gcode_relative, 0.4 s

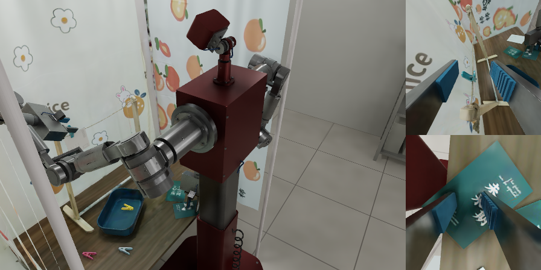R 163 -39 17, -2 33 -95, 99 15 3, 36. L 541 228 493, 17 -79 -59, -90 12 -41, 46. Camera -437 756 1142, 46 -68 -58, -83 -56 0

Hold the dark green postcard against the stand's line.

T1 G91 G1 X-1.8 Y-27.8 Z-3.1 A-5.9 B-0.5 C4.1 S36.4
T2 G91 G1 X0.0 Y0.0 Z0.0 A0.0 B0.0 C0.0 S46.3
